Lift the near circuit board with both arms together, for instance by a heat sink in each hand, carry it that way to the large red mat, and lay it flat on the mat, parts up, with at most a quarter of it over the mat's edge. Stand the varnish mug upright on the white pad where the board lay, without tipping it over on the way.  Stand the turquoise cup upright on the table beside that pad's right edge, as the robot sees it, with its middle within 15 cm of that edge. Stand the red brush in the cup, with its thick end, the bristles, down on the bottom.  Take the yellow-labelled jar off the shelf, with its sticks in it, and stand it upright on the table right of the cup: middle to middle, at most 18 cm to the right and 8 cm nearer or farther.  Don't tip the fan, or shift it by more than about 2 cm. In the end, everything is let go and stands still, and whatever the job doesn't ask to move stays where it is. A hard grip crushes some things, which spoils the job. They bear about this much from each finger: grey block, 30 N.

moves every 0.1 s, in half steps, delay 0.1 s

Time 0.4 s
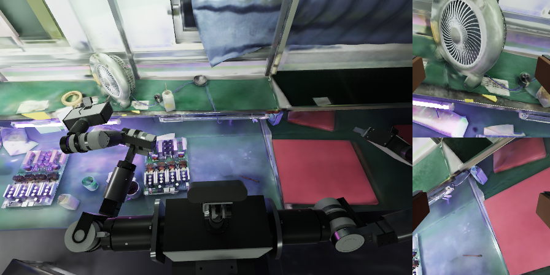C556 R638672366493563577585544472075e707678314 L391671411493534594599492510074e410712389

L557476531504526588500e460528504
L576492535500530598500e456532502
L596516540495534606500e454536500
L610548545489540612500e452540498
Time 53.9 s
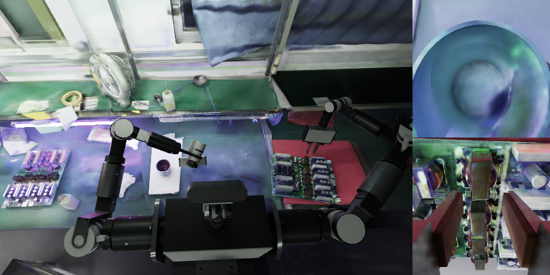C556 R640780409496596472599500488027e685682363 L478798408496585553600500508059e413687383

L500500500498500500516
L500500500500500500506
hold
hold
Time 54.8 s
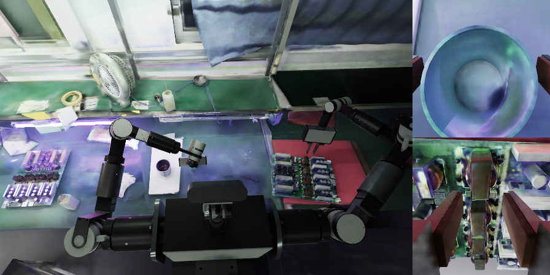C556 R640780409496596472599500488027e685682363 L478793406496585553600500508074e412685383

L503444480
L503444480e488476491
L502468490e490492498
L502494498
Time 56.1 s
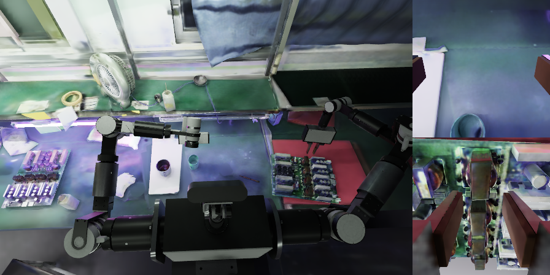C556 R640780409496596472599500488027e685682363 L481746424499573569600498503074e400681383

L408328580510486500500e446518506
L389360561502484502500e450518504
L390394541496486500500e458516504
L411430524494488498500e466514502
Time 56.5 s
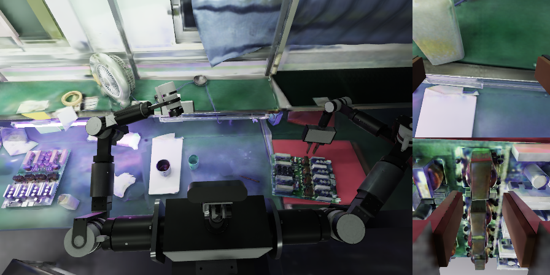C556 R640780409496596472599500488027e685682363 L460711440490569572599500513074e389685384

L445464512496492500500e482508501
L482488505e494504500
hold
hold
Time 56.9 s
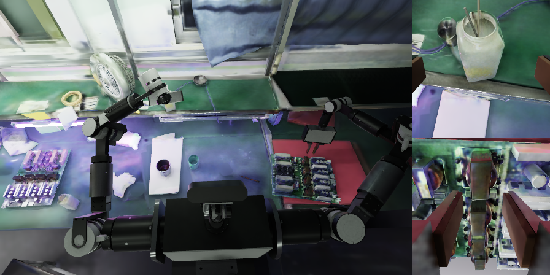C556 R640780409496596472599500488027e684681363 L450703442487571570598500518074e385686384

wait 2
R488500503500494500500e490498510
R453498512502480498500e465492530
R409498520504464496500e433486557
R369502518504448496500e401484574
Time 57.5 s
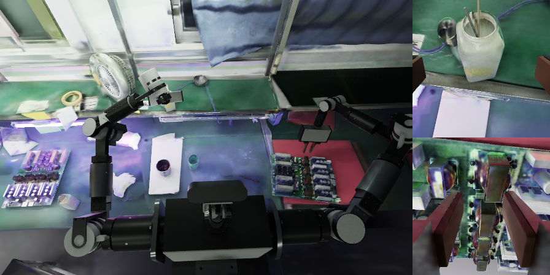C556 R633780411500596473600499499027e678680368 L450703442487571570598500518074e385686384

R338508507504434496500e374486582
R312514490502424496500e348490583
R299520467500420498500e332496575
R298528443500420500500e327504558
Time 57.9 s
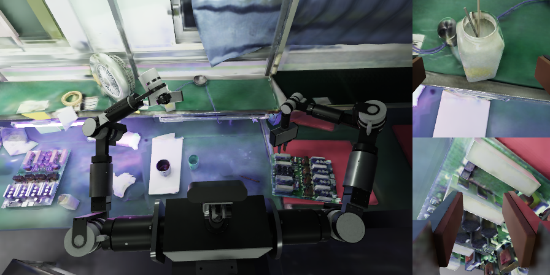C556 R596782411515597480587496549027e650678384 L450703442487571570598500518074e385686384

R311532421498422500500e328510540
R334532408496430500500e341514523
R364528410496442502500e363516510
R403522424496454502500e398512501
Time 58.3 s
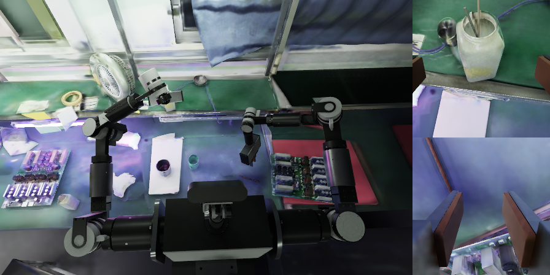C556 R558788394523597489549498587027e617680392 L450703442487571570598500518074e385686384

R446512452496474500500e440508499
R481504481498492500500e478504499
R496502498
hold
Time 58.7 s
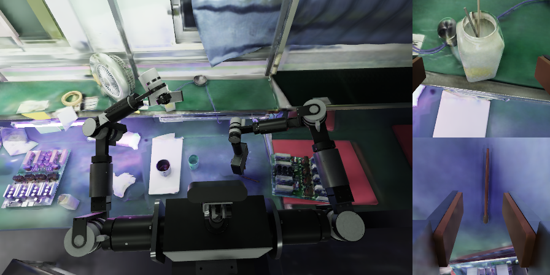C556 R547790386524597491534500594027e604682392 L450703442487571570598500518074e385686384

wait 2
R506538502e498522508
R520610503e497566522
R524618497500502500500e497572522
R514556493e498536510
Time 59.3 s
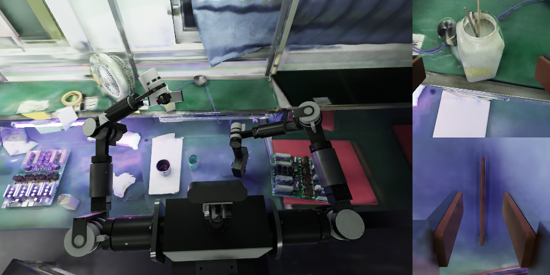C556 R550805386524597492533500594027e604689395 L450703442487571570598500518074e385686384

R504510498
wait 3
R500502500
hold
R500502500
R500504500
R500504500
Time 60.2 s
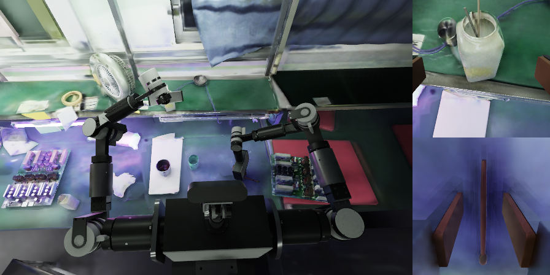C556 R551809386524597491534500594027e604693396 L450703442487571570598500518074e385686384

R500504500
hold
R500502500e504514504
R500504500e506516504
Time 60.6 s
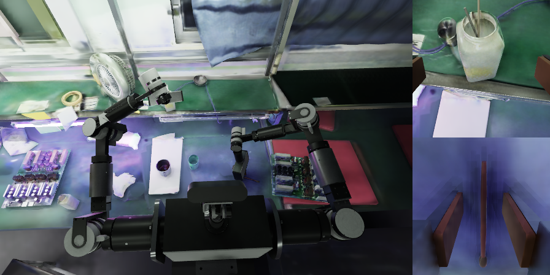C556 R551810386524597491534500594027e604693396 L450703442487571570598500518074e385686384

R500504500
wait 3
R500498500
R500496500
hold
R500500500500500500474
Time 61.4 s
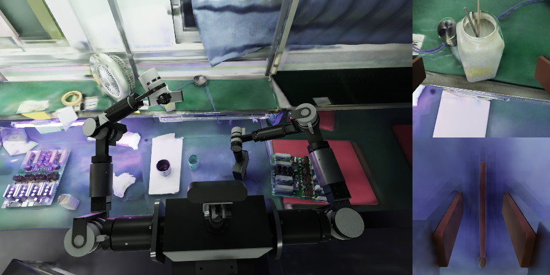C556 R551810386524597491534500594027e605694396 L450703442487571570598500518074e385686384

R500500500500500498474
R500486500500500498495
R500476498
R500456500
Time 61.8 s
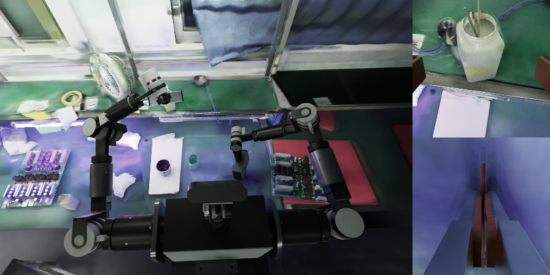C556 R551808386524597491534500594002e605693396 L450703442487571570598500518074e385686384

R500438502
R500434502
R500434502
R498464502
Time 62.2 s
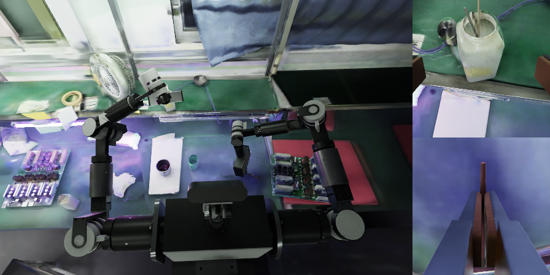C556 R551795386525597491534500594002e607686394 L450703442487571570598500518074e385686384

R498492502
hold
hold
R470500497497494512499e504506502
R388490491494480540499e506516506
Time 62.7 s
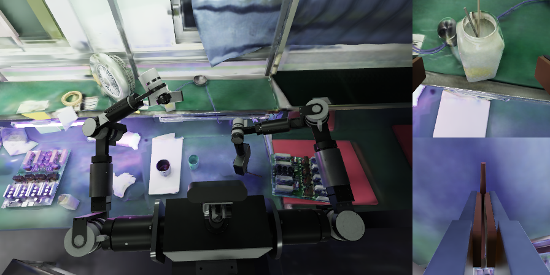C556 R549792386523597491533501594002e608684393 L450703442487571570598500518074e385686384

R306462485495466568499e504528508
R263418483498460584499e506534510
R266380486504462588499e506536510
R312370494509470576499e506530508
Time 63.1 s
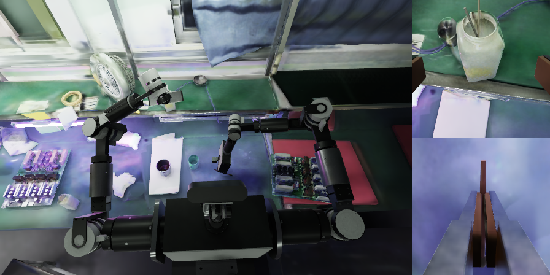C556 R506779383471595489503512599002e609689395 L450703442487571570598500518074e385686384

R394408499508484546499e502518504
R464464500503496516499e500506502
R496496500
hold
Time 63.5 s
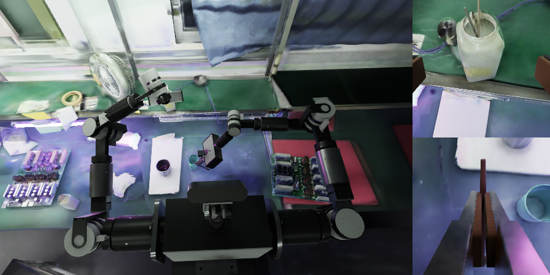C556 R485764382446583488489507599002e610693396 L450703442487571570598500518074e385686384

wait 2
R488498509500498506499e504516504
R460496534499498524499e515560513
R443498568498502542499e529606517
R448506592502506546499e535626514
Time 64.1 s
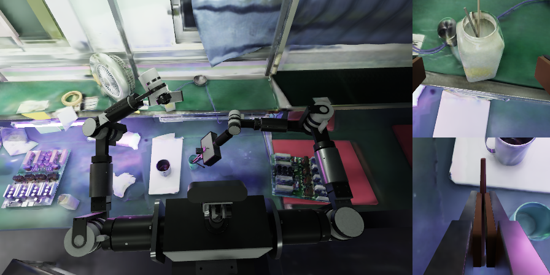C556 R479763388435575488487505599002e612701397 L450703442487571570598500518074e385686384

R466516593504510538499e532618505
R485516565501508524499e520578499
R497510524500504508499e508530498
R500502504
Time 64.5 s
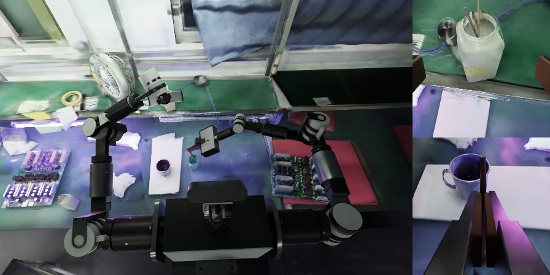C556 R473765404418557493492500600002e617721399 L450703442487571570598500518074e385686384

hold
hold
hold
R500548502e498536498
R500636502e496596490
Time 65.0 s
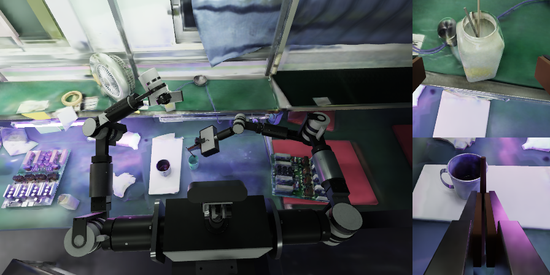C556 R473767405418557494492500600002e617724399 L450703442487571570598500518074e385686384

R502652496e497602484
R502576492e498550490
R500514496
hold
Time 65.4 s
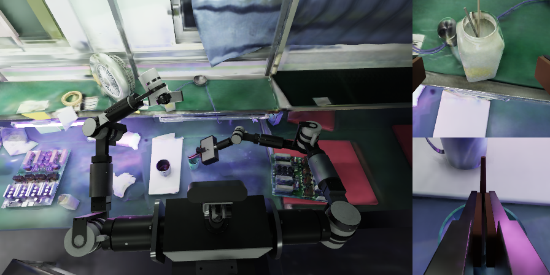C556 R473788404418557494492500600002e617738397 L450703442487571570598500518074e385686384

hold
hold
R500500500500500500523
R500500500500500500523
R500500500500500500509
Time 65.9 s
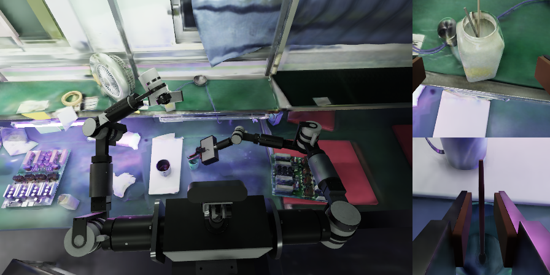C556 R473788405418557494492500600020e617738397 L450703442487571570598500518074e385686384

hold
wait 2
R508490500
R516482501
R528466505
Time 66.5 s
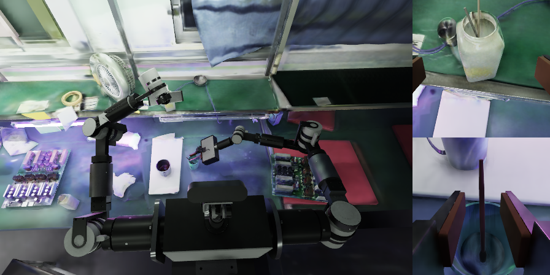C556 R474787404418557494492500600024e619737397 L450703442487571570598500518074e385686384

R538452506
R542450506
R544450506
R524470503
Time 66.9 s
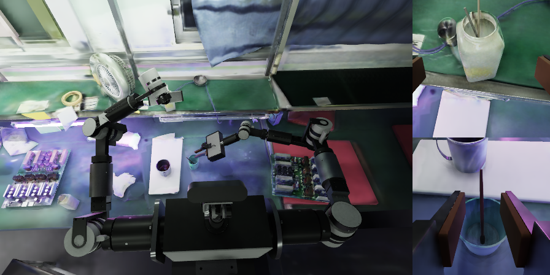C556 R482777405418557493492500600024e626731397 L450703442487571570598500518074e385686384

R504494502
hold
hold
R514500505e512500499
R549500516500500498500e540496494
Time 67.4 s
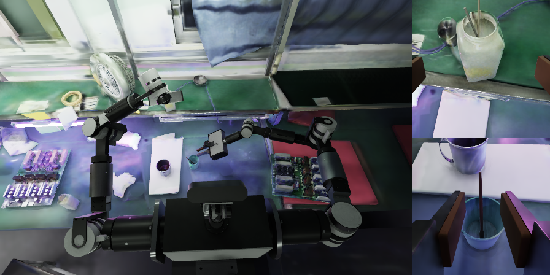C556 R484774406418557494492500600024e630729397 L450703442487571570598500518074e385686384

R593500530500500496500e577492485
R628494538500502496500e607486475
R658490537500502496500e630480460
R675482528500502496500e643476444
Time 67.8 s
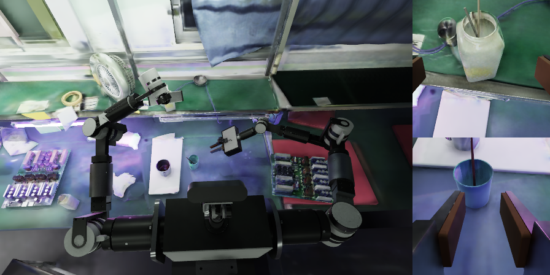C556 R507774411420560493492501600024e648726392 L450703442487571570598500518074e385686384

R682474514e645474426
R678468498500500502500e640474414
R665464487e626474406
R643464478500502504500e608476405
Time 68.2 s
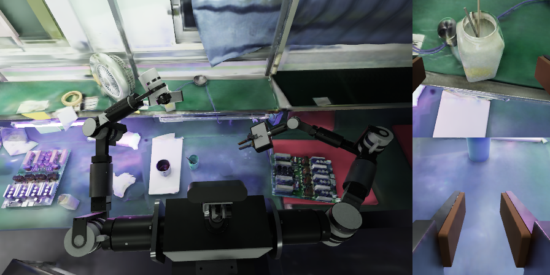C556 R545768412420560493492501600024e677721377 L450703442487571570598500518074e385686384

R617464475e586480412
R585472476502502504500e561484429
R549484486e536490456
R518496497e513498485
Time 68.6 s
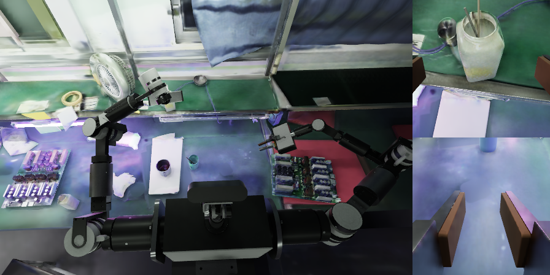C556 R567761406418557493492500600024e694717361 L450703442487571570598500518074e385686384

hold
hold
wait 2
L498520510e498514504
L493556530500494500500e496536510
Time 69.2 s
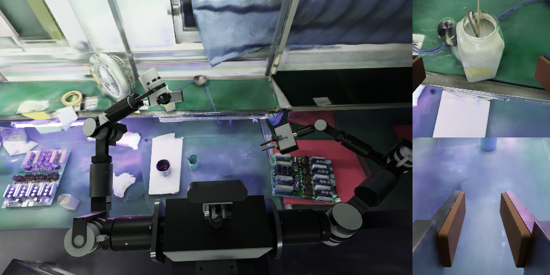C556 R568761406418557494492500600024e695717359 L450704443487571570598500518074e385687384

L493562532500492500500e498538510
L497530514e498518504
L498506502
hold
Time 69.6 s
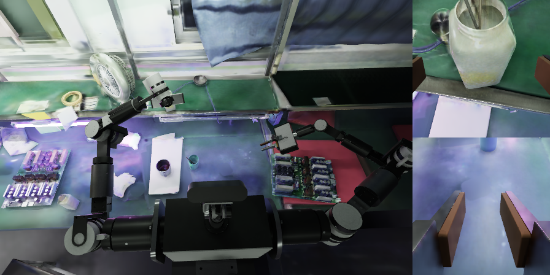C556 R568761406418557494492500600024e695717359 L449713447485570569598500522074e385692386

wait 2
L500508508
L497514514
L495516516
L495516516
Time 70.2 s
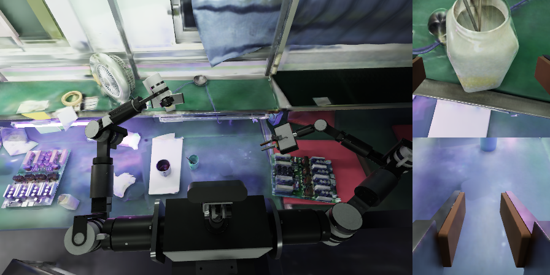C556 R568761406418557494492500600024e695717359 L449715449485570569598500522074e384694386

L495516514
L495516514
L495516514
L497516514
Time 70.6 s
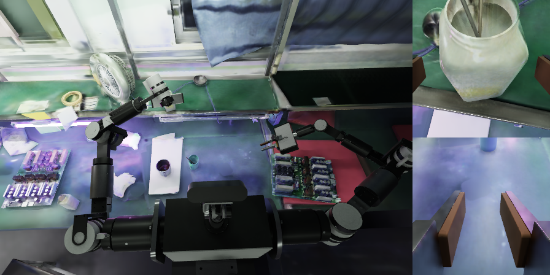C556 R568761406418557494492500600024e695717359 L448718453485570569598500522074e384696386

L497516516
L495516516
L496512510
L498508506
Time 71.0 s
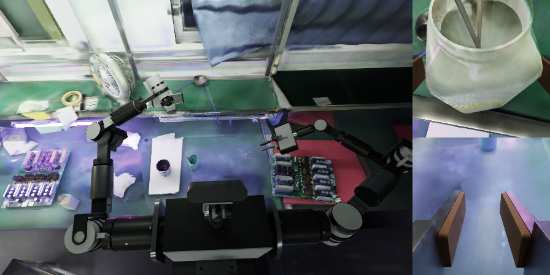C556 R568761406418557494492500600024e695717359 L447721456485570569598500522074e383698387

L500504504498500500468
L500502502498500500468
L500500500500500500487
L500500500500500500487
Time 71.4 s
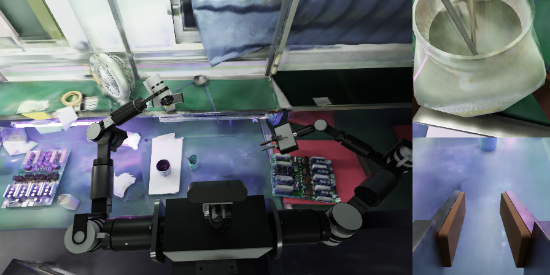C556 R568761406418557494492500600024e695717359 L447722457485571569598500522056e383699387

L500500500500500500487
L500488498
L500476496
L500454494
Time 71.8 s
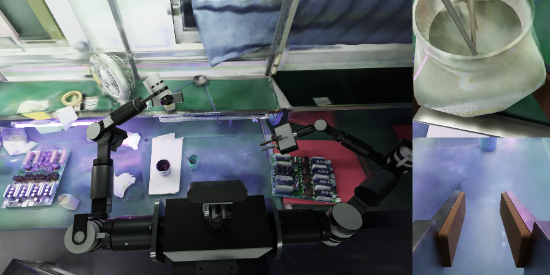C556 R568761406418557494492500600024e695717359 L447721456485571569598500522056e383697387

L500436492
L502460494
L502490498
hold
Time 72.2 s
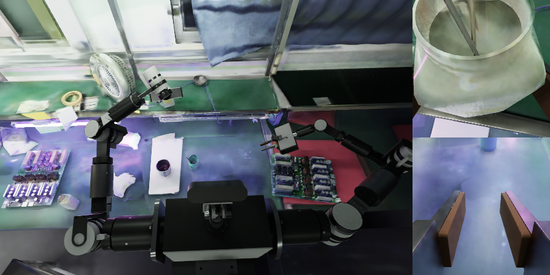C556 R568761406418557494492500600024e695717359 L447712455485571569598500522056e385692386

hold
L513498481e506498500
L541498434e524492501
L565498387498502498490e542486500
L564500367e550482498
